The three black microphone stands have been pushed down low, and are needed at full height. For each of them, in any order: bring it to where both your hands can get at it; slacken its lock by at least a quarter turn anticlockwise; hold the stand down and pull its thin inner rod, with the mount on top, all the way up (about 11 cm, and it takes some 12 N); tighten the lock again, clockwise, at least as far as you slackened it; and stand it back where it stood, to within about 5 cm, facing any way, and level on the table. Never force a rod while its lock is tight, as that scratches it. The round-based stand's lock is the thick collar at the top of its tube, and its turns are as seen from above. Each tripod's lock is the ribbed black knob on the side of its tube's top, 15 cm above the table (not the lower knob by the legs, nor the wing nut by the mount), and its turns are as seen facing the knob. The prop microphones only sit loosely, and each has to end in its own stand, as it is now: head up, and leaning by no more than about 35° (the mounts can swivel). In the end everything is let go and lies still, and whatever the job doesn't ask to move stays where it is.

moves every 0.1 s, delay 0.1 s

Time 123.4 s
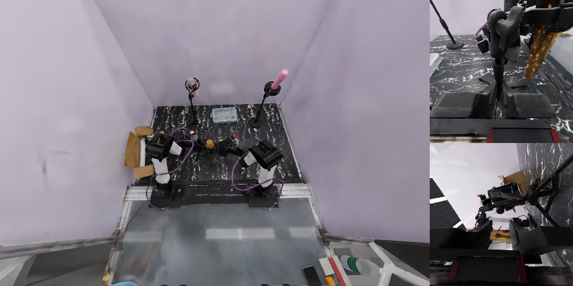C561 R495708358408502540489594469044 L489721365599500488488499401013

R498502507494505504500 L498518487487501504490
R500503506496504503500 L498518487487501504490
R500502505497503502500 L498518487487501504490
R496503507497503502500 L498519487487501504490
R491504509497503501500 L498519487487501504490
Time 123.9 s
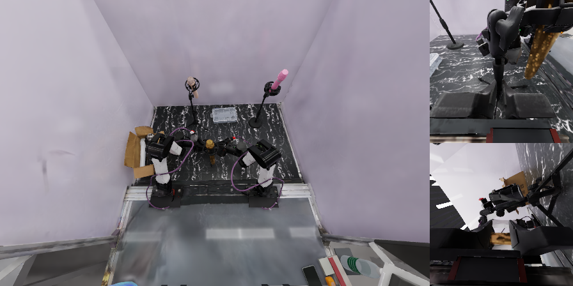C561 R494708360409502542486592464044 L489721365599500489489499401013

R487503510498502501500 L498519487487502504490
R486501509 L498518487487501504490
R491503507 L498519487487501504490
R496507505497502500500 L498518487487501504490
R499509504497502499500 L498518487487501504490
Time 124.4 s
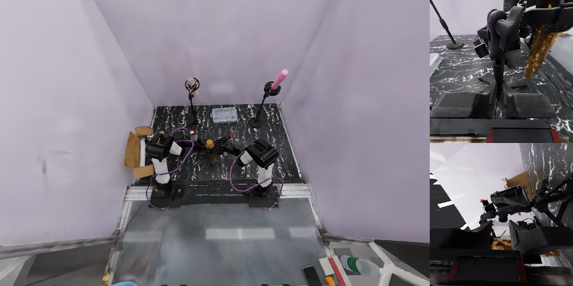C561 R489707362410500543483593466044 L489721365599500489489499401013

R500509503497502499500 L498519487487501504490
R500507503497501499500 L498519487487501504490
R500506502 L498518487487501504490
R500506502 L499518487487502504490
R500505502 L498518487487501504490
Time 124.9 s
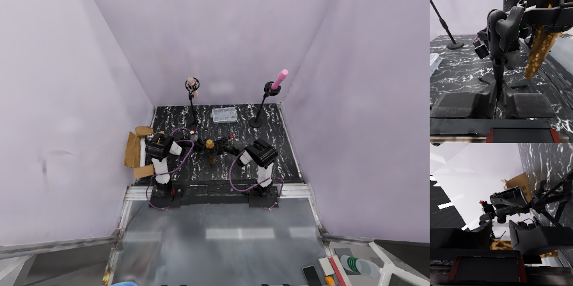C561 R489708362410501543484592465044 L489721365599500489489499401013

R500503501 L498518487487501504490
L498519487487501504490
L498519487487501504490
L498519487487502504490
L498518487487501504490
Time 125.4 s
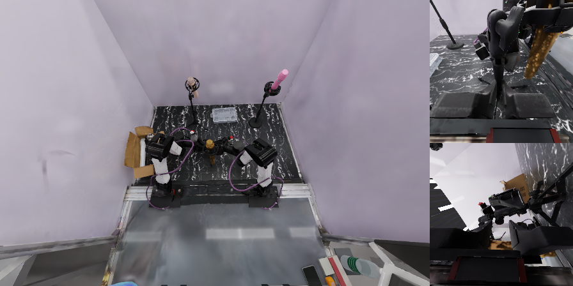C561 R489709362410502544484591463044 L489721365599500489489499401013

L498518487487501504490
R500499500501500500460 L499519487487502504490
R500499500501500500460 L498519487487502504490
R500499500501500501469 L498518487487501504490
R500501499500500500479 L498518487487502504490
